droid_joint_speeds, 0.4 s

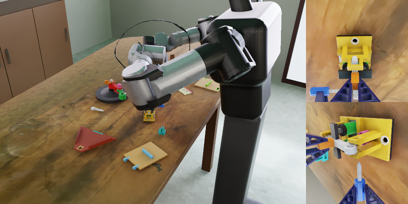R joints -63 -36 57 -79 -106 71 -75, 304 42 49, -30 63 -71, 31 -64 -70, 11. L joints -56 59 -53 -122 69 79 -99, 326 106 63, 9 -18 -98, 90 44 0, 9. Camera -241 1130 788, 40 -76 -51, -88 -47 0

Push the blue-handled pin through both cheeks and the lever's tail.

[0.00, 0.00, 0.00, 0.00, 0.00, 0.00, 0.00, 1.00, -0.24, -0.24, -0.12, 0.24, 0.08, 0.30, -0.05, 1.00]
